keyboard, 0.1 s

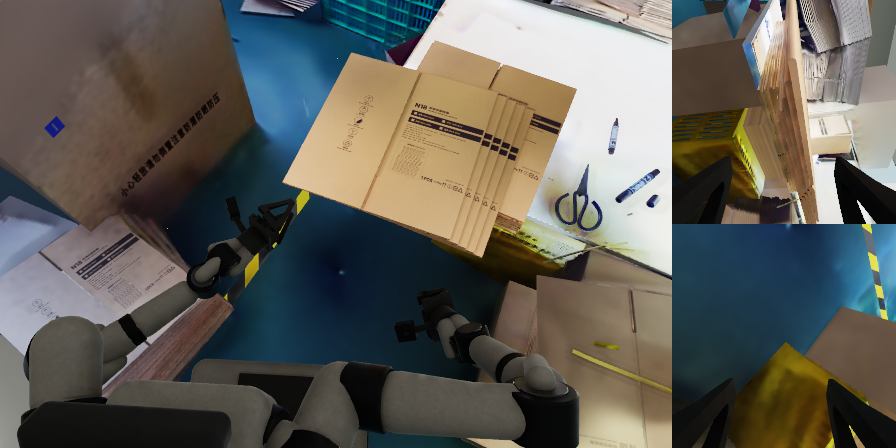R 187 1069 305, -21 80 56, -28 -59 76, 57. L -134 908 483, 69 7 72, 15 -99 -6, 63. Camera 1415, -3 90 44, 100 3 0

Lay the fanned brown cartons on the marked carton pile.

R> d6 f3 s5 k1 q1 L> d15 r2 s2 q2 l3 x1
